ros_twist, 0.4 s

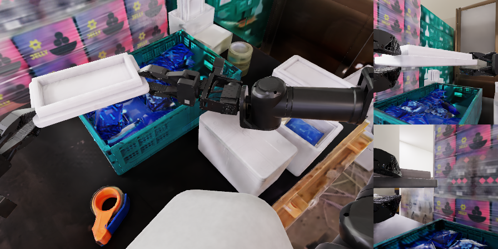R 582 -212 356, 82 57 -1, -1 -1 -100, 32. L 620 58 361, 42 -91 0, 0 0 -100, 19. Camera 105 -3 804, 48 -37 -79, -61 -79 0

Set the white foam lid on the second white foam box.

right_twist: {linear: {x: 0.002, y: 0.001, z: -0.001}, angular: {x: 0.01, y: 0.00, z: 0.00}}
right_gripper: {position: 0.010}
left_twist: {linear: {x: 0.000, y: 0.000, z: -0.002}, angular: {x: 0.01, y: 0.00, z: 0.00}}
left_gripper: {position: 0.011}
